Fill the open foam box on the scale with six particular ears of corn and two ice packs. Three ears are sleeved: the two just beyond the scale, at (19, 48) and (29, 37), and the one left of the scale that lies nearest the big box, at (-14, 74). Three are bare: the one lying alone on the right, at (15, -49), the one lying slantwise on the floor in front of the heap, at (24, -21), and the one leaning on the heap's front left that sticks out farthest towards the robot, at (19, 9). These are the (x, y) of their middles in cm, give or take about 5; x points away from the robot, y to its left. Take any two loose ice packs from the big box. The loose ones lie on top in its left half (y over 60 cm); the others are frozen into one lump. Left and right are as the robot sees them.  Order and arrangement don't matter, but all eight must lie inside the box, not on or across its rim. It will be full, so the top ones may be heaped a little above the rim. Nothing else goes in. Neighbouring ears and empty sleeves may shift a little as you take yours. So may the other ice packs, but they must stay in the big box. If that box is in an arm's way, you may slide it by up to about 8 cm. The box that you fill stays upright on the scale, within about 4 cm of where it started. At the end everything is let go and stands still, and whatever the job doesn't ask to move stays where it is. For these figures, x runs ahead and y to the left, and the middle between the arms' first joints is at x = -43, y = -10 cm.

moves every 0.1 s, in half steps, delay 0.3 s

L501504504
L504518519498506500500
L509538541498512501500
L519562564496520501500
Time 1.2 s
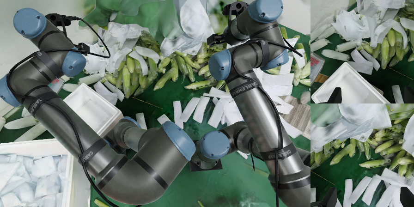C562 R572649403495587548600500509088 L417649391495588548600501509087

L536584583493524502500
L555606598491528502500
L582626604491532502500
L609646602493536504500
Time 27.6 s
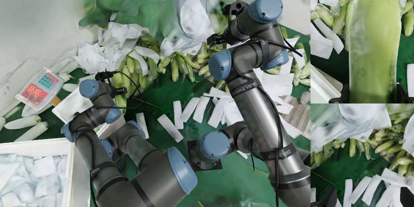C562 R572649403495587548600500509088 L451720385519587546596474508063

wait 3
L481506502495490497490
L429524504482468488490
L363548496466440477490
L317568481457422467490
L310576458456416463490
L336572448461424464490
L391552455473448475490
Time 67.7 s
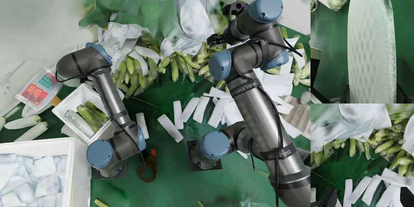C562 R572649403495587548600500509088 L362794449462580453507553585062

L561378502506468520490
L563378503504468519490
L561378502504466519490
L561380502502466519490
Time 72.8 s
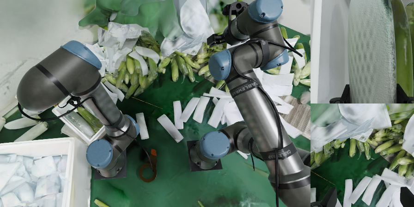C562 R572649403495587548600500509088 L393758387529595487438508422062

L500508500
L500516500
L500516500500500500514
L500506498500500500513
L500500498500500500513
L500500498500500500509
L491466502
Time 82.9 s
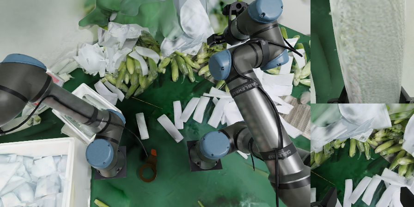C562 R572649403495587548600500509088 L292742340506595470513469406066

L591410497515536508490
L591410497515536506490
L577424498513532505490
L564436499509526504490
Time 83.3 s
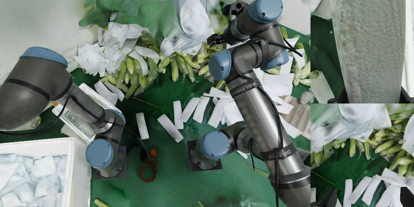C562 R572649403495587548600500509088 L309726340495597478493478403066

L535466498506514501490
L515484499
hold
hold
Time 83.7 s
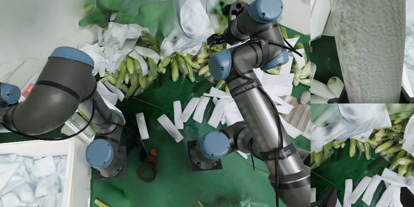C562 R572649403495587548600500509088 L321714340489599486476484404066

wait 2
L515506516501504502490
L554524556506512501490
L616550608510526502490
L674572641514536501490
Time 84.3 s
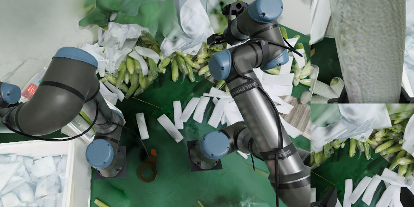C562 R572649403495587548600500509088 L323712340489599488474485405066

L716584645516542502490
L738586623516544500490
L731580593515542499490
L696566557513536499490
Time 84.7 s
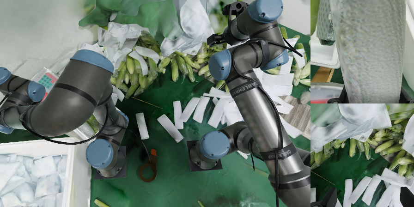C562 R572649403495587548600500509088 L345722359487599496458491410066

L629542529508522500490
L559518510504510501490
L516504502
hold
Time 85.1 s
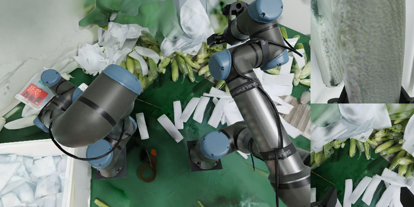C562 R572649403495587548600500509088 L384735374488599509437499422066

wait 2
L500510500
L495536505
L492568506
L495588505
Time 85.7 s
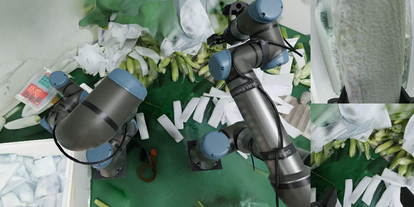C562 R572649403495587548600500509088 L388737375487599510435499424066

L500586500
L502562499
L502530499
L500506498
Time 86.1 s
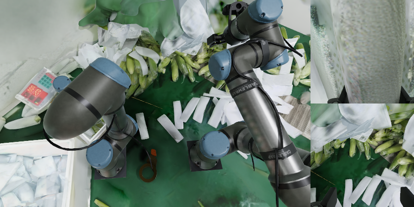C562 R572649403495587548600500509088 L387748376487599510435499424066

hold
hold
hold
L500510500
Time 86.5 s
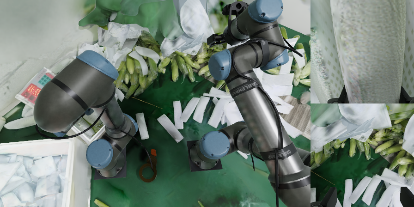C562 R572649403495587548600500509088 L387754376487599510435499424066

L500518500
L500514500500500498514
L500504498500500498513
L500498500500500500513
L500498502500500502509
L504468499
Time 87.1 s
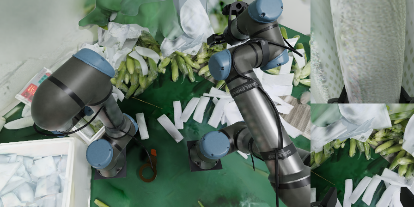C562 R572649403495587548600500509088 L387756376488599510435500424068

L508438494
L510404494499500498500
L510398494497500495500
L509390496495500495506
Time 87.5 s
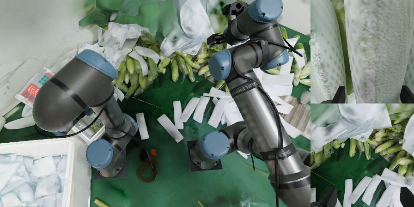C562 R572649403495587548600500509088 L388753376488599509435499424079

L509392496496500493506
L507402496495500495508
L505416497495500495500
L502450499
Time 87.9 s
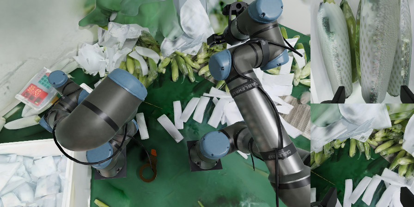C562 R572649403495587548600500509088 L390735374491599507435500424082

L500478500
hold
hold
L494500499
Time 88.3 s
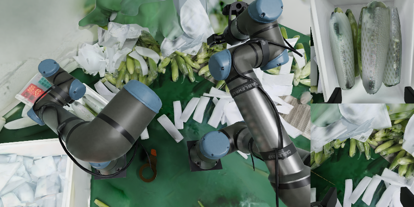C562 R572649403495587548600500509088 L391721374494600505435500424087

L476500490
L450502478500502502500
L421502462499502506500
L400502445498502508500
L382500424498502508500
L371502405496502507500
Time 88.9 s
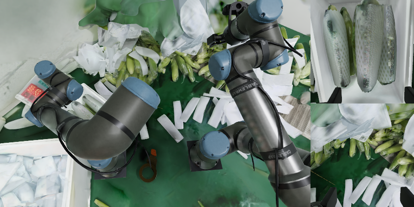C562 R572649403495587548600500509088 L385722371493600505435499424087

L363502385494504509500
L362504362491502510500
L370504339489504510500
L382504322490502508500
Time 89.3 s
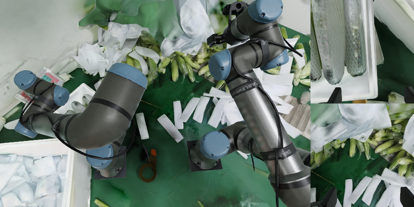C562 R572649403495587548600500509088 L364722357488599503434494425087

L398504307488504507500
L415504298486502507500
L436504297485504505500
L456504298485502503500
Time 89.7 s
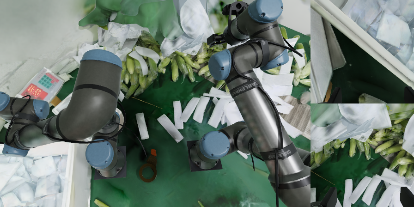C562 R572649403495587548600500509088 L341723328483598497433486427087

L476504309487502501500
L491504325487502501500
L502504348488502499500
L508504374490502498500
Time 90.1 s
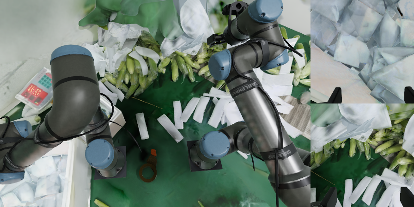C562 R572649403495587548600500509088 L330724291480597488432478430087

L510502406492500498500
L506500442
L502500474
L502502492
